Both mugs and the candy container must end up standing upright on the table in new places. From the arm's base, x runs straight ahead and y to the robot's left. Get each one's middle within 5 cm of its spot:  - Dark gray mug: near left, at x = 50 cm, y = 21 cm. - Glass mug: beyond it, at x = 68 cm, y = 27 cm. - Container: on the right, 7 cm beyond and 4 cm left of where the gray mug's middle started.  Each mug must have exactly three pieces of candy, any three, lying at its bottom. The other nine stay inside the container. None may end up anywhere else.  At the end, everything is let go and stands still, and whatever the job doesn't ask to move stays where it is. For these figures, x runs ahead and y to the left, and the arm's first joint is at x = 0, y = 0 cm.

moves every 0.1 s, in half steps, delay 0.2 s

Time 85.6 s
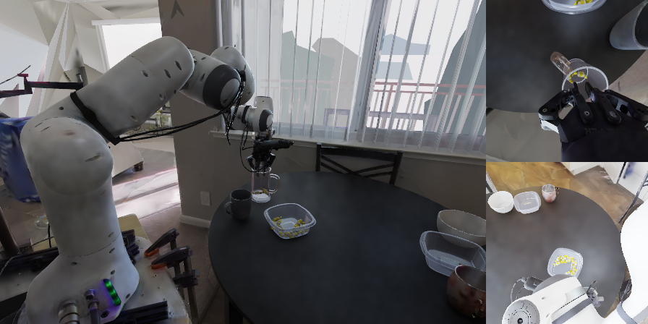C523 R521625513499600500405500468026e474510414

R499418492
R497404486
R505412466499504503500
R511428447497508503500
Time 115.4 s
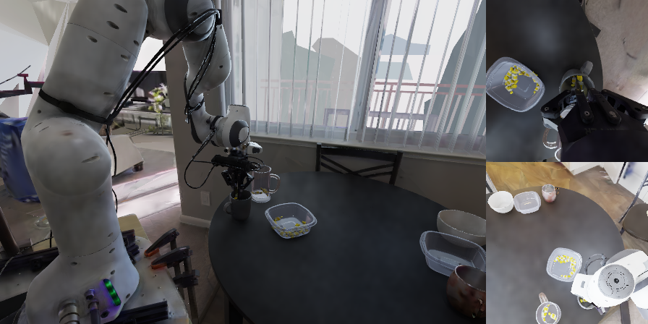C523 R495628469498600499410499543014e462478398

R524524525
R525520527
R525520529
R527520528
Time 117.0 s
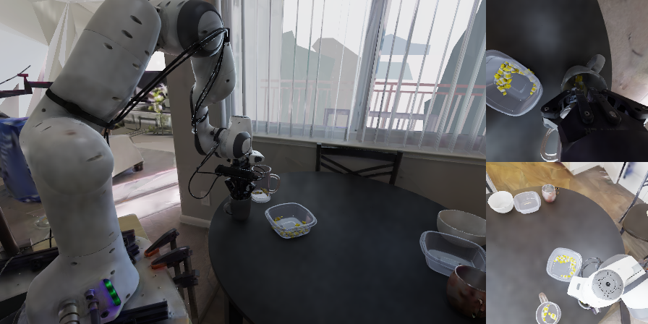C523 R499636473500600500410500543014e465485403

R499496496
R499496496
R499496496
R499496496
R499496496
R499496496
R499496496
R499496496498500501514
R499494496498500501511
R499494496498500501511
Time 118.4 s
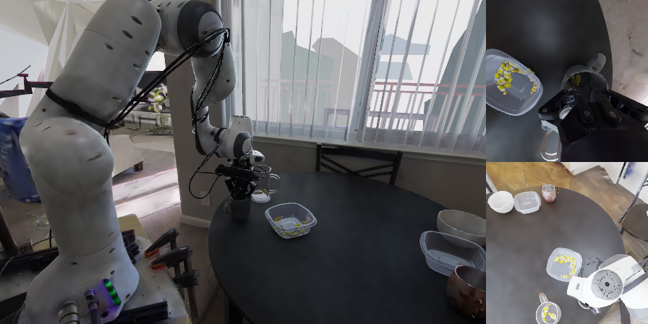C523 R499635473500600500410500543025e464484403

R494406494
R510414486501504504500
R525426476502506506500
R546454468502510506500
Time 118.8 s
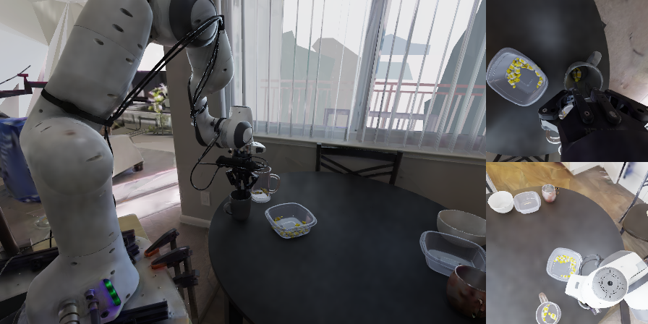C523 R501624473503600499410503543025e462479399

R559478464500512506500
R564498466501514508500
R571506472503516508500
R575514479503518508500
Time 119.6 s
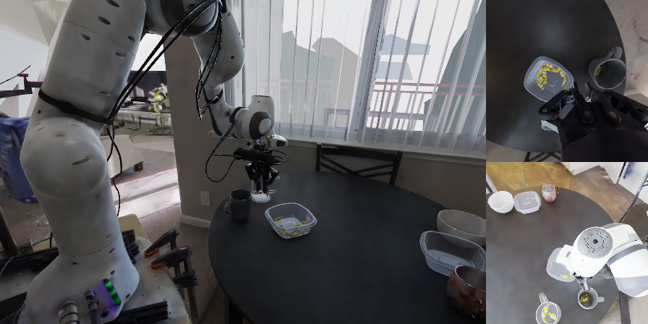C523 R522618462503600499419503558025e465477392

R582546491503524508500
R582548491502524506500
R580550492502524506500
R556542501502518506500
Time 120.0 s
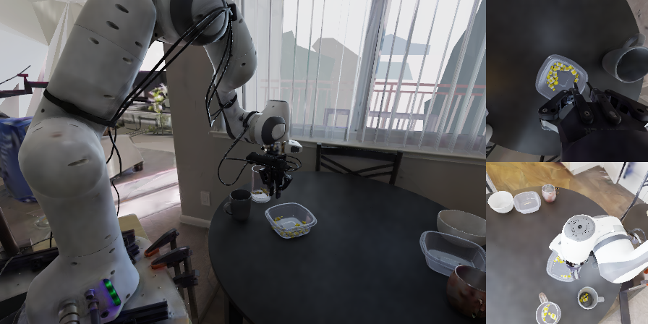C523 R534621458503600499426503567025e470481393

R552540502502516506500
R548538504503514508500
R548536502505514507500
R537530503504510505500
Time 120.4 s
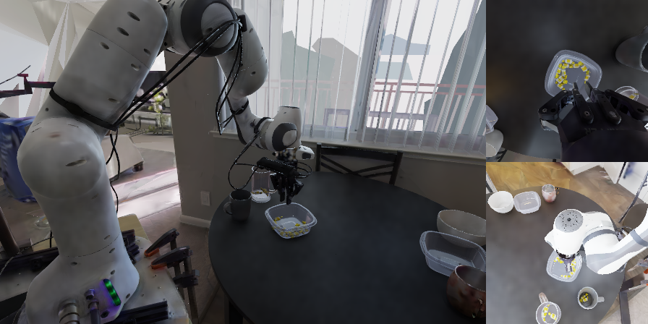C523 R542625455503600498431503572025e475486393

R533530503504508505500
R527528505502508506500
R524526506502508506500
R523526504502506506500
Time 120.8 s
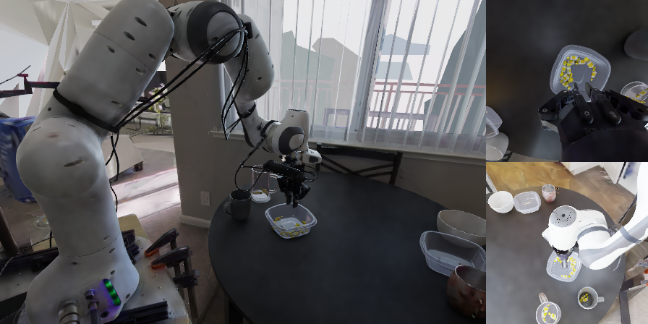C523 R547627454503600499434503575025e477489394

R521526505502506506500
R520526503504506505500
R520526503504506505500
R518526504505506507500
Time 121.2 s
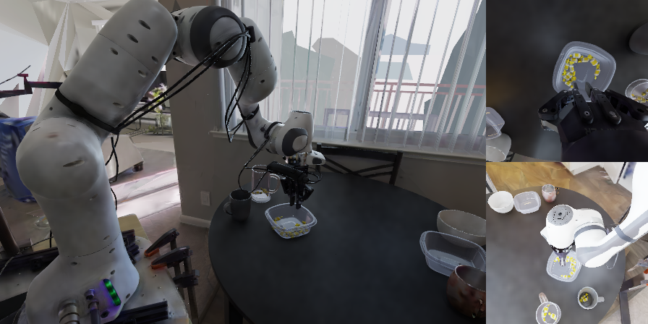C523 R550628453503600498436503576025e479490394

R513524506505504507500
R507522508502504506500
R503520509502502506500
R502518510502502506500
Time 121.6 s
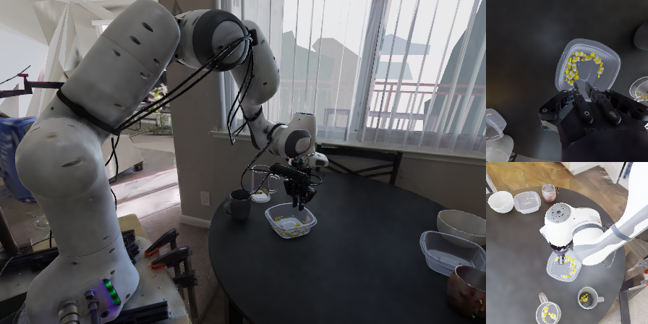C523 R553629453503600499437503578025e480492394

R502516510502502506500
R500516511502502506500
R500516511
R499512509
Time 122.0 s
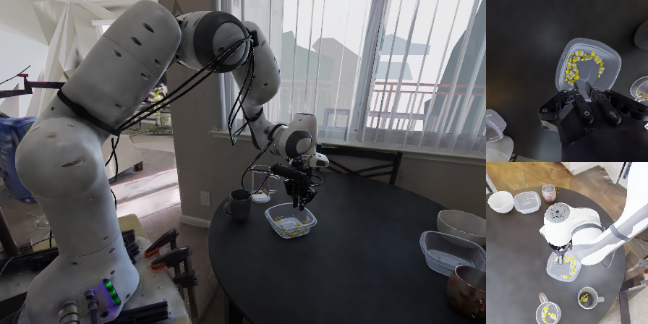C523 R553630453502600499438502578025e480493394

R498508507
R498502505
R499498503
R498496501
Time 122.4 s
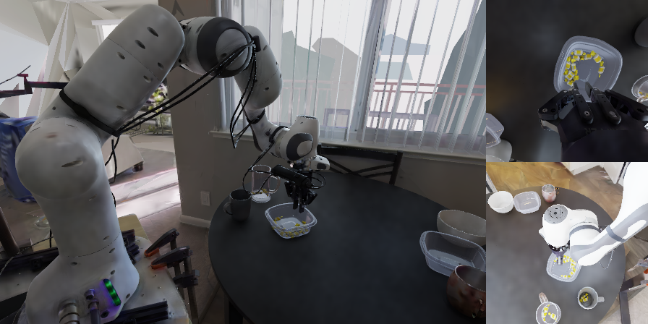C523 R553632454500600499438501579025e481494395

R498496501
R497496499
R497498499
R499498496
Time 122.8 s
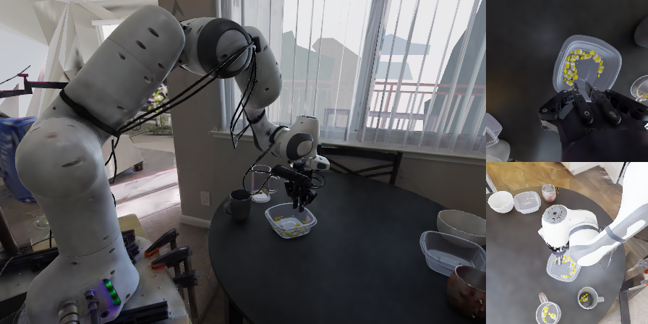C523 R553632454500600500438500578025e481495395

R499498496
R499498496
R499498496
R490512484493490492500
R481526471486478484500
R476538462477470477500
R475544460474464469500
R479548467476468470500
R484548474482474473500
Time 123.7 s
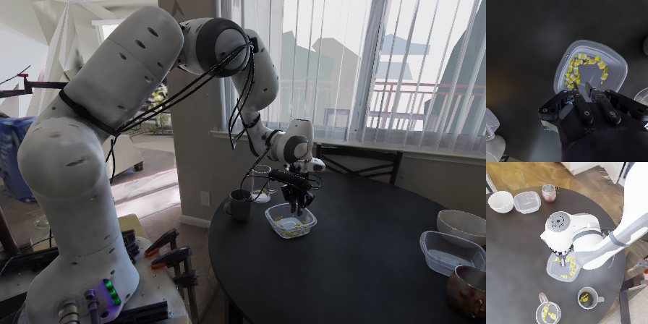C523 R550637450507599491428511569025e479495398

R493538481488484479500
R502536487495490485500
R506534494498496490500
R509526497501498491500
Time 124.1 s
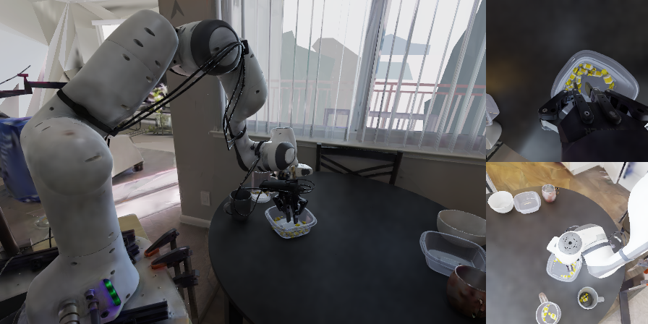C523 R547643447516597484423523559025e475496404

R510526498501498491500
R511524502501498491500
R510524503501500491500
R510526505501500491500
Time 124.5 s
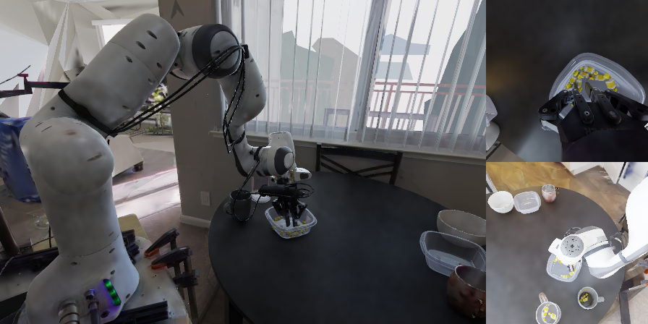C523 R547646446517597484422523559025e475498405

R511526507501500491500
R514528508501498491500
R516524509501498491500
R516518509501498491500
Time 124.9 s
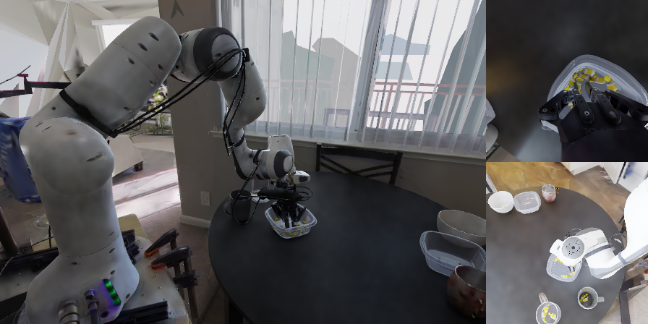C523 R546648446517597484422523559025e476499406

R516512509501500491500
R516508509501500491500
R514506508501500491500
R514508508501498491500
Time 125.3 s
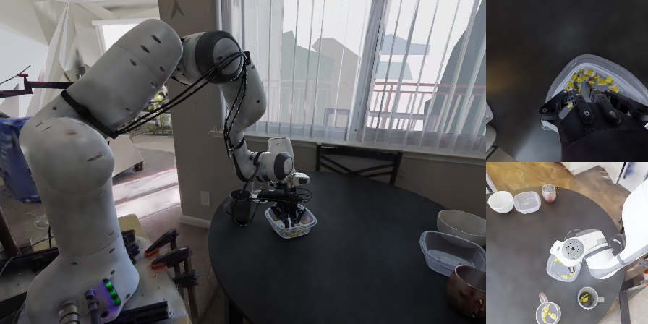C523 R546650446517597484423523559025e476501407

R511508507502498493500
R506508504
R504504501
hold
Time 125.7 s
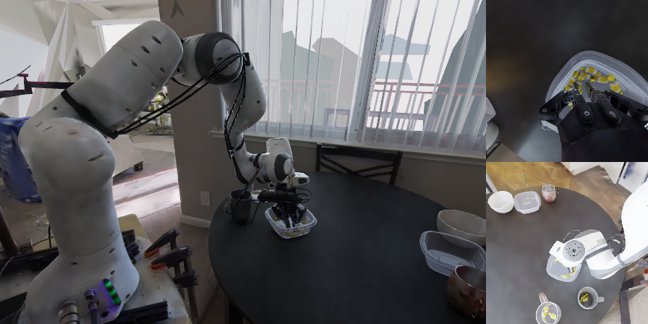C523 R548650447520597484423526558025e476502407

hold
hold
hold
hold
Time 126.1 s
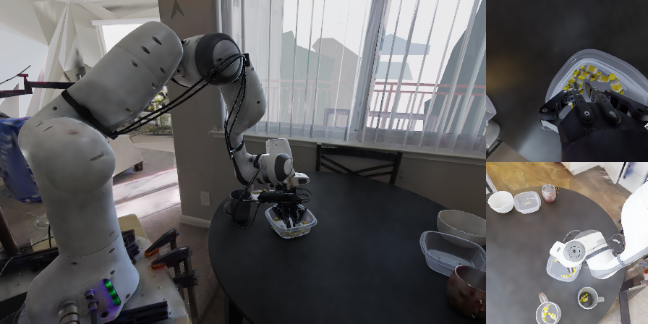C523 R548650447521597485423526558025e476502408

hold
R499500498501500502475
R499500498501500502475
R499500498501500502478
R500500500501500502486
R498500501501500502486
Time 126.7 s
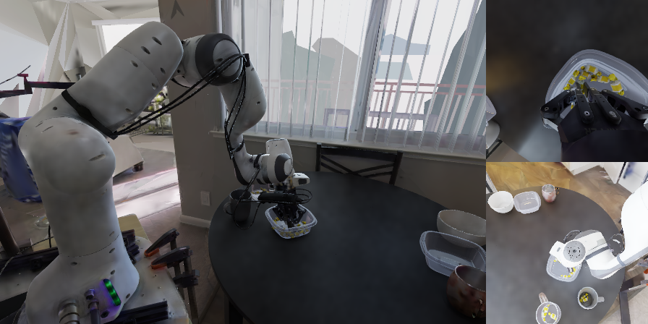C523 R548651447521597485423526558015e476502408

R498500501501500502486
hold
hold
R497500503
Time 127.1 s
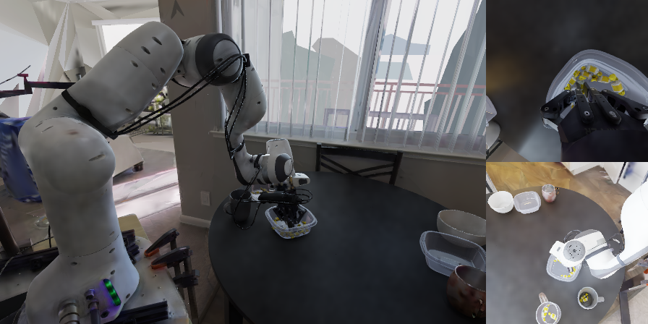C523 R548651446521597484423526559015e476502407

R497500503
R497500503
R497498503
R497498503
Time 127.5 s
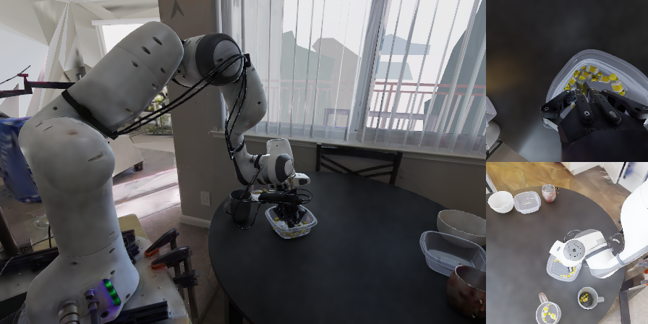C523 R548651446521597485423526559015e476502407

R497500503
hold
hold
hold
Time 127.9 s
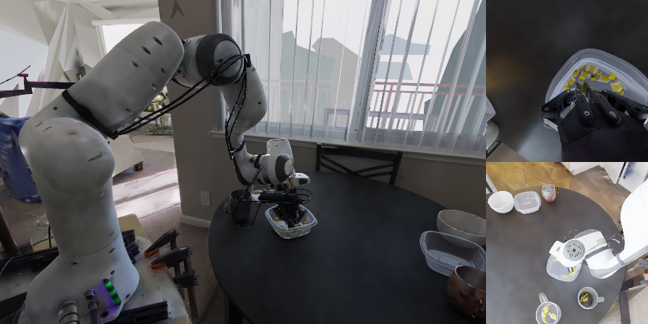C523 R548651447520597485423525558015e477502407

hold
R499472498
R499444496
R499416496
R498394494
R485386495
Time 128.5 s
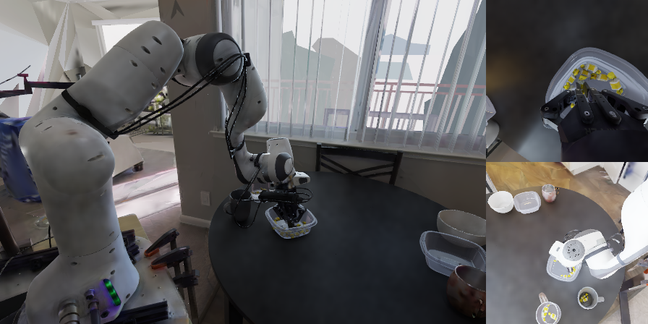C523 R549648448521597485423526558015e476500406

R470386494502502506490
R445402501503502508490
R426416508505502509490
R412434515506502511490
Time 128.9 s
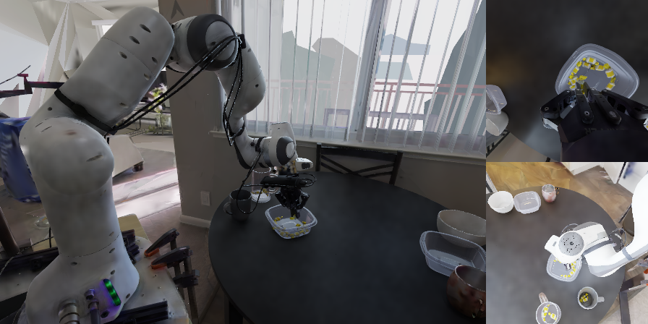C523 R549633450520597486423525558015e472492403

R402444519507502512490
R403450520507500512490
R405452520507500512490
R407454519508502510490
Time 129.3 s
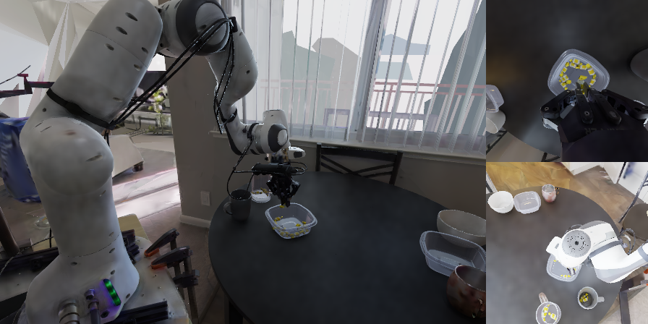C523 R538626456515598489422519559015e468484400

R407454519508502510490
R407458519508502510490
R407462519508502510490
R407468519506504511490
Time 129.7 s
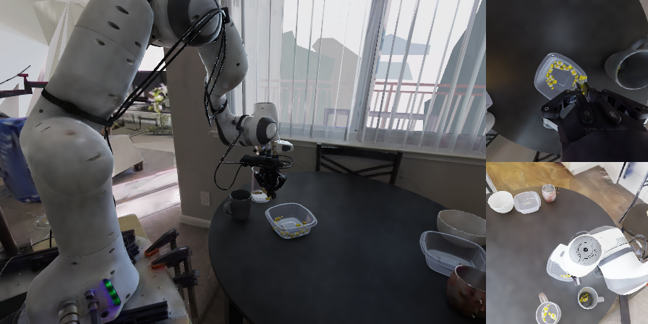C523 R525622463510599493420512559015e464480398

R407472519506504511490
R408478521506504511490
R408482521505504509490
R415502518505504507490
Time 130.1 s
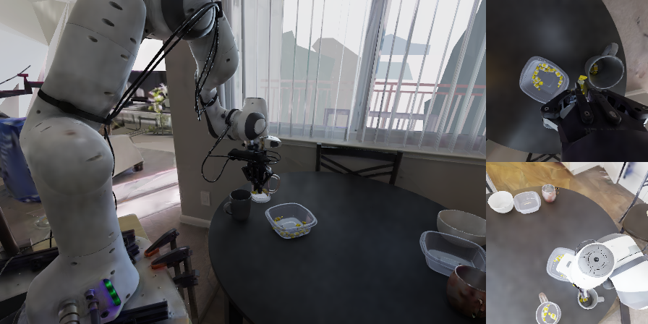C523 R512619469504600497419505559015e461477398

R423518515504506505490
R447540507505506502490
R469552503504506501490
R487558498504508499490
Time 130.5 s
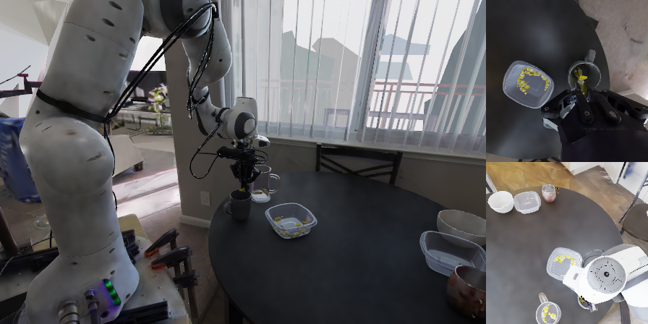C523 R501621473499600498419500558015e460477399

R497546499503508497490
R502538499503508497490
R506532500502506495490
R511528500502506493490
